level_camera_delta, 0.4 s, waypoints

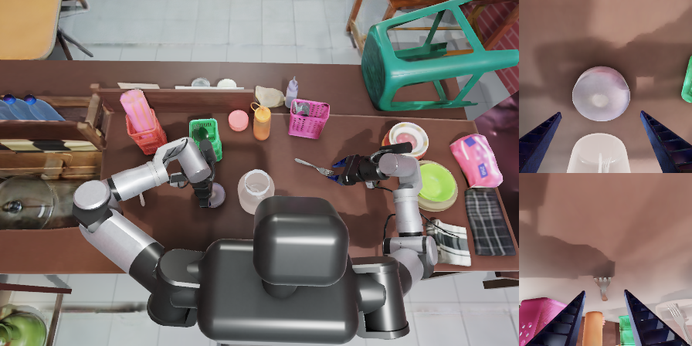R 290 1110 440, -48 85 22, -43 -1 -90, 51. L -174 1072 354, 0 100 0, 2 0 100, 102. Camera 1144, 1 93 37, 100 -1 0

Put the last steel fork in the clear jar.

R499520504500500500501 L500500500500500500501
